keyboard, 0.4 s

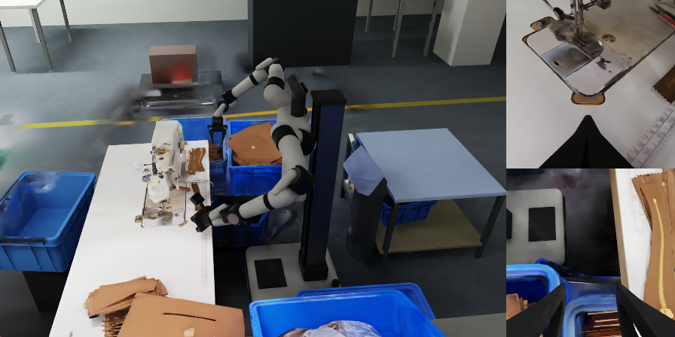R -182 1181 1955, 0 80 -60, -100 -3 -4, 42. L -246 1195 1379, -70 48 52, 60 0 80, 0. Base. Camera 1245, 0 56 83, 100 0 0

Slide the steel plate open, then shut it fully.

B 20 -2 0.0
